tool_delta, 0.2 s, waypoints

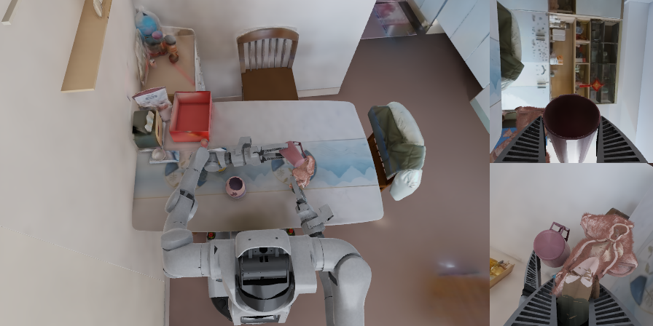R 211 1107 494, -27 -1 96, 43 89 13, 42. L 171 1057 619, 98 -18 5, -18 -98 -1, 73. Camera 1322, -1 88 47, 100 1 0

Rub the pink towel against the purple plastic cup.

R526542471490494482458 L500500500500500500460
